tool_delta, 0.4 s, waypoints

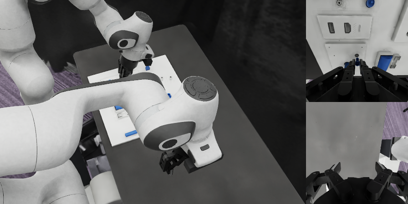R 85 832 399, -2 100 -3, -91 -3 -42, 85. L -136 1076 901, -31 94 -15, 37 -3 -93, 11. Camera 1140, 0 80 59, 100 0 0

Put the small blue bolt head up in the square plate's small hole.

L503499506500501500489
